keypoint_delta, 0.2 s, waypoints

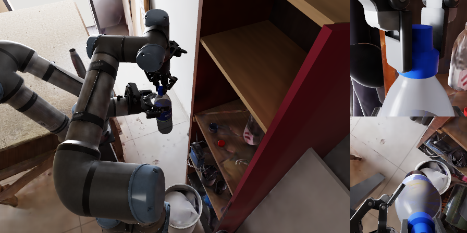R -58 709 672, 0 100 0, 86 0 -51, 31. L -47 787 674, 90 26 34, 36 0 -93, 75. Camera 1194, 0 80 60, 100 0 0

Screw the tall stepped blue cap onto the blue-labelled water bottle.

R500502500532501491468501509 L500501500486500537514500463
